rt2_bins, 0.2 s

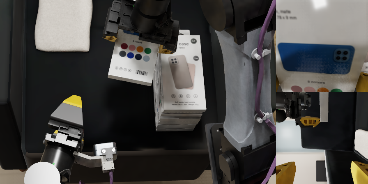R -257 388 222, 37 93 -1, 1 -2 -100, 67. L -129 521 227, -8 -2 -100, 96 -26 -7, 85. Camera -276 10 1229, 13 37 -92, 99 -9 10

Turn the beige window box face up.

0 128 128 128 128 128 128 71 114 124 127 128 128 126 50
